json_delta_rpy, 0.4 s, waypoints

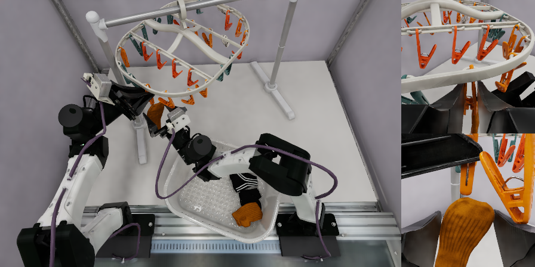R 302 177 275, 71 57 41, 63 -78 1, 63. L 311 187 354, 61 -77 20, -78 -62 1, 15. Camera -113 10 856, 49 4 -87, 0 -100 -4

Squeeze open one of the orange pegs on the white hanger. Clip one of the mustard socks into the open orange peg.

{"right": {"position": {"x": 0.8, "y": -0.2, "z": 13.3}, "rotation": {"roll": 0.0, "pitch": 0.1, "yaw": 0.0}, "grip": 0.53}, "left": {"position": {"x": -0.1, "y": 0.0, "z": 2.0}, "rotation": {"roll": 0.0, "pitch": -0.4, "yaw": 0.0}, "grip": 0.00}}
